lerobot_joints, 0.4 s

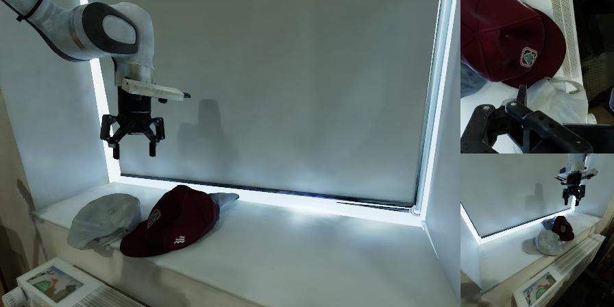R joints 4 5 -12 -119 5 117 -76, 523 -58 235, -13 7 -99, -89 43 15, 88. Camera 69 -460 362, 92 31 -23, 30 -95 -7
{"j1.pos": 4.2, "j2.pos": 5.3, "j3.pos": -12.1, "j4.pos": -119.0, "j5.pos": 5.1, "j6.pos": 116.9, "j7.pos": -76.3, "grip.pos": 100}

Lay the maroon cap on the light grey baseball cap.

{"j1.pos": 0.6, "j2.pos": 17.5, "j3.pos": -11.1, "j4.pos": -109.4, "j5.pos": 4.7, "j6.pos": 125.4, "j7.pos": -114.5, "grip.pos": 100}
